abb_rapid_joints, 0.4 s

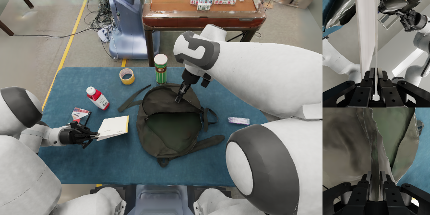R joints 11 14 -4 -118 26 107 66, 470 -94 181, -40 35 -85, -78 35 52, 11. L joints 19 38 27 -131 -51 60 -1, 291 295 152, 0 -99 14, 72 10 69, 3. Camera 130 -28 851, 40 3 -92, 1 -100 -2
T_ROB_R: MoveAbsJ [11.4,13.9,-3.8,-117.8,25.8,107.3,66.1], vmax, fine, tool0;
T_ROB_R: g_MoveTo 11.1;
T_ROB_L: MoveAbsJ [18.8,38.4,27.3,-130.9,-51.0,60.2,-1.1], vmax, fine, tool0;
T_ROB_L: g_MoveTo 3.3;

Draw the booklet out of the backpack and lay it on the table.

T_ROB_R: MoveAbsJ [12.0,1.8,-2.5,-140.6,34.5,131.5,52.1], vmax, fine, tool0;
T_ROB_R: g_MoveTo 0.0;
T_ROB_L: MoveAbsJ [19.2,35.3,26.0,-135.7,-46.7,71.6,15.6], vmax, fine, tool0;
T_ROB_L: g_MoveTo 0.0;
